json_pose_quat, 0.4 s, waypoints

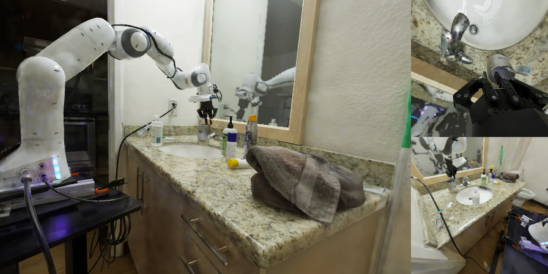R 807 -94 125, 22 -6 -97, -13 99 -9, 28. Camera -221 -821 208, 80 58 -14, 59 -80 6
{"arm": {"position": [0.807, -0.094, 0.125], "rotation": [0.108, -0.067, 0.991, -0.039], "gripper": 0.028}}

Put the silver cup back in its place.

{"arm": {"position": [0.818, -0.096, 0.102], "rotation": [0.115, -0.070, 0.990, -0.040]}}
